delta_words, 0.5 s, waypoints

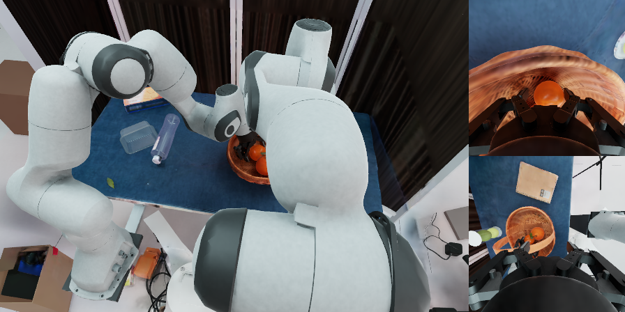R 153 630 543, -1 100 0, -20 0 -98, 85. L 86 904 681, 32 95 -3, 71 -23 66, 79. Camera 938, 0 81 59, 100 0 0

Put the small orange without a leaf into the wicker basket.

L up 5 away 2 tipaway 0 open 1
